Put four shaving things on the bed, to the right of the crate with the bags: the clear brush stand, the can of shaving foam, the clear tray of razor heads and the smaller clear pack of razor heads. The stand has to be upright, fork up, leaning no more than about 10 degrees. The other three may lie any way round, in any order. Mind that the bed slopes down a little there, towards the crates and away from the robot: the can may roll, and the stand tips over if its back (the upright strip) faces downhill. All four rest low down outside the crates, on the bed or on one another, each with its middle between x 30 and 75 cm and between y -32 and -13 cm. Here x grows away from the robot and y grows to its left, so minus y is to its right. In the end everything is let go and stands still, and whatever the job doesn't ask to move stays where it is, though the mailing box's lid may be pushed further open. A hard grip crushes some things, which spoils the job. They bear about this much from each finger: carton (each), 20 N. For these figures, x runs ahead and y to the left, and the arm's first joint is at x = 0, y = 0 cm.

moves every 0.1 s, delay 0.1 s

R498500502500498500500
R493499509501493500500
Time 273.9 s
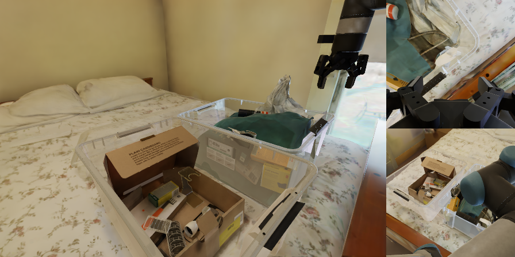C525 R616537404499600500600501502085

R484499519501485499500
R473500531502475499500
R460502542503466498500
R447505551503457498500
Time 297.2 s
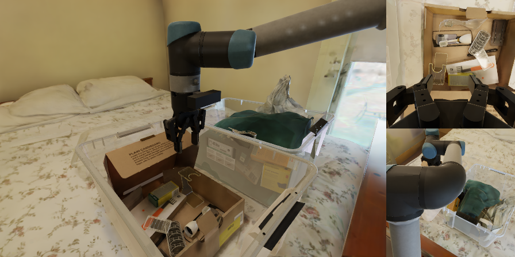C525 R493569367500600499430499429056

R486516491
R486517490
R486517490
R485518489
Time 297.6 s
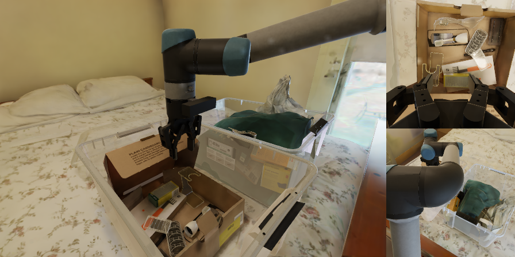C525 R490572365500600499430499429056

R485519489
R484519489
R487516491
R486511497
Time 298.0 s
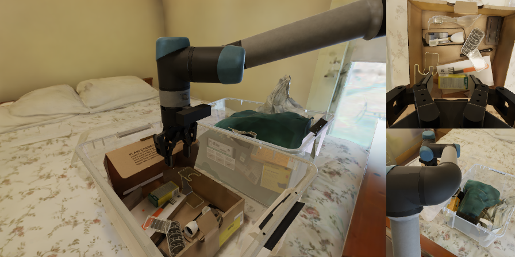C525 R487576362500600499430499429056

R485505504
R484501510
R483498514
R483496517
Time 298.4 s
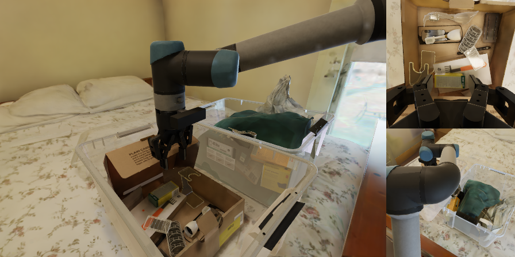C525 R484577363500600500430499429056

R483496518
R483495519
R484496518
R484496518
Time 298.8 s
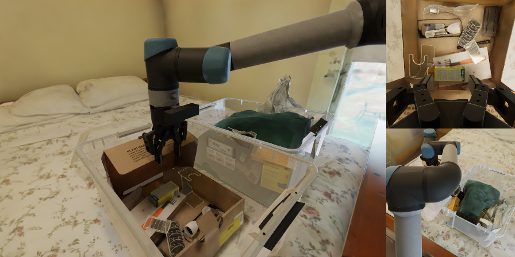C525 R480575367500600500430499429056

R484496518
R483496518
R483496519
R483496519
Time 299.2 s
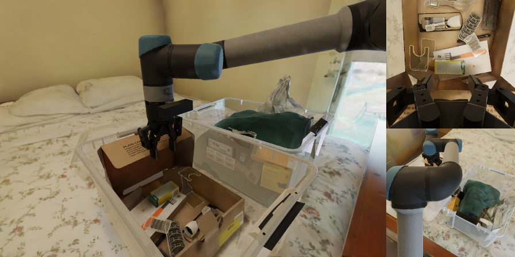C525 R476573371500600500430499429056

R483496519
R483495519
R484496518
R488498515
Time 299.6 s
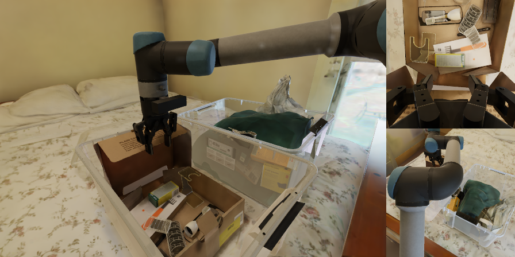C525 R472572375500600500430499429056

R492500511
R495501507
R497502505
R500502500
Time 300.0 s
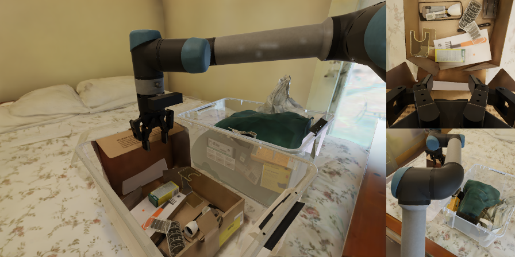C525 R470571377500600500430499429056

R502501495
R505499491
R506498488
R506496486
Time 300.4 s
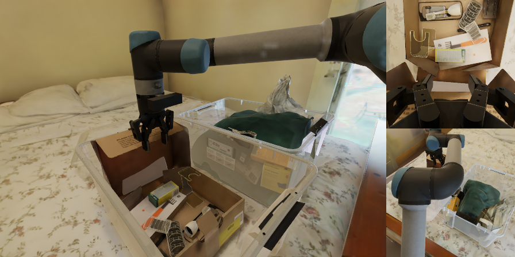C525 R470571376500600499430500429056

R506495486
R506495487
R506495488
R505495489
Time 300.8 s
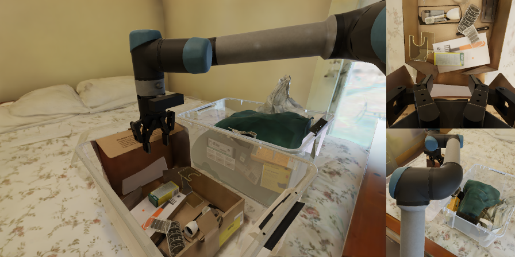C525 R472571373500600499430500429056

R505495489
R504495490
R504495491
R504495492
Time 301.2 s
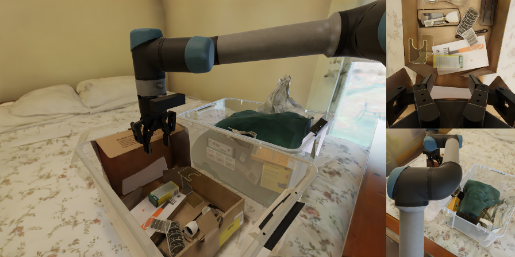C525 R473570371500600499430500429056

R504495492
R503496493
R503496493
R503496493
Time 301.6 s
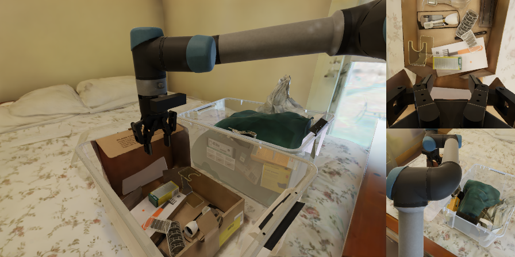C525 R473570370500600499430500429056

R503496494
R503496494
R503496494
R502496494
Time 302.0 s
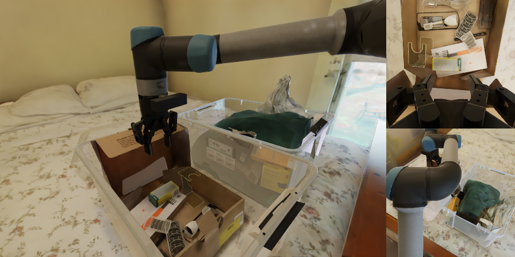C525 R474570369500600499430500429056

R502496494
R502496494
R503496494
R503496494
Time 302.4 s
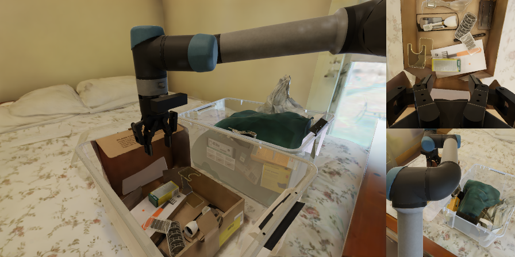C525 R474569368500600499430500429056

R503496495
R502497496
R502497497
R501497498
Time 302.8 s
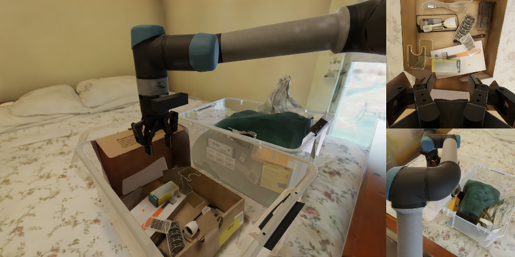C525 R474569367500600499430500429056

R501498499
hold
hold
hold
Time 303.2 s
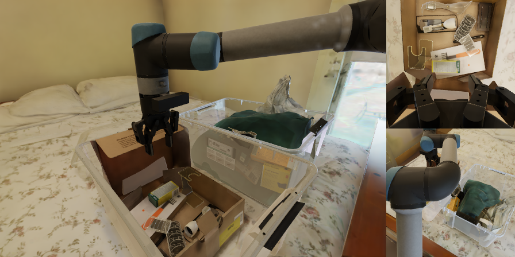C525 R475568367500600500430500429056

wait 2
R498508496501496500500
R494526485502487502500
R491551469503474504500
R491575453504462506500
R495590441505454507500
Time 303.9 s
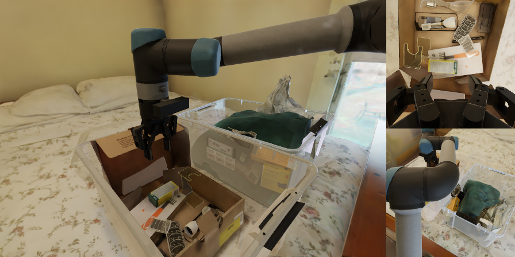C525 R473573364498600501437499422056

R500591439505453507500
R504576448505461506500
R505554463503473504500
R505534478502484502500
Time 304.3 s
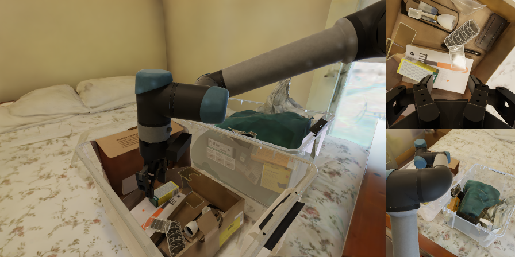C525 R473594349490599503472500404056

R503521488501491500500
R502513494501496499500
R502509497
R501507498
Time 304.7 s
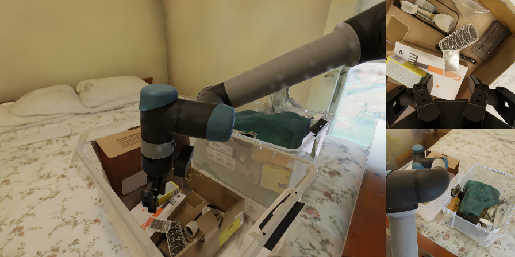C525 R473598346489599504479501402056

R501505499
R501504500
hold
hold
